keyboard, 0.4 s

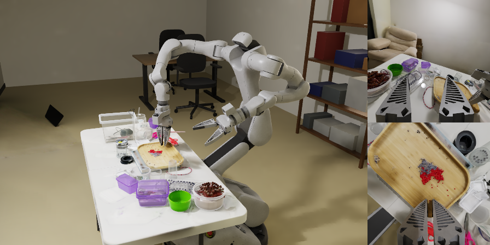R -118 802 1842, 0 100 0, -91 0 42, 15. L 82 637 1555, -88 37 -30, -42 -29 86, 119. Camera 856, 0 34 94, 100 0 0

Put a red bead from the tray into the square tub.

R> f3 w1 L> x1
